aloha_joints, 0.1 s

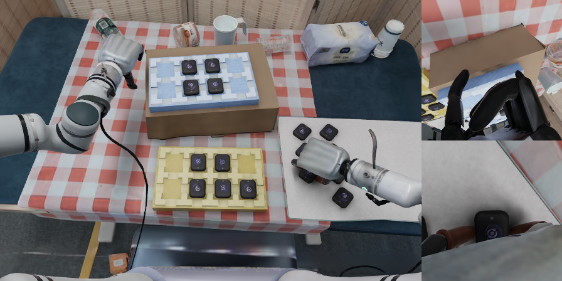R joints 22 -76 12 -88 -110 33 -38, 326 -265 16, 0 0 -100, 68 74 0, 39, tips -5 90 127, -14 123 156, -17 76 90, -33 82 79, -47 83 64. L joints -46 -91 -36 -83 27 50 77, 555 203 141, 21 -41 -89, 96 -9 27, 74, tips 30 82 134, 44 144 144, 33 86 79, 49 84 69, 60 88 52. Camera 13 15 723, 50 -2 -87, 0 -100 2
[-0.798, -1.580, -0.634, -1.450, 0.475, 0.870, 1.350, 0.76, 0.030, 0.082, 0.134, 0.044, 0.144, 0.144, 0.033, 0.086, 0.079, 0.049, 0.084, 0.069, 0.060, 0.088, 0.052, 0.392, -1.319, 0.209, -1.538, -1.917, 0.572, -0.670, 0.38, -0.005, 0.090, 0.127, -0.014, 0.123, 0.156, -0.017, 0.076, 0.090, -0.033, 0.082, 0.079, -0.047, 0.083, 0.064]

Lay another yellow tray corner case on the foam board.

[-0.798, -1.580, -0.634, -1.450, 0.475, 0.870, 1.350, 0.75, 0.030, 0.082, 0.134, 0.044, 0.145, 0.144, 0.033, 0.086, 0.079, 0.049, 0.084, 0.069, 0.060, 0.088, 0.052, 0.389, -1.321, 0.212, -1.539, -1.914, 0.571, -0.675, 0.20, -0.005, 0.090, 0.127, -0.014, 0.123, 0.156, -0.017, 0.076, 0.090, -0.033, 0.082, 0.079, -0.047, 0.083, 0.064]
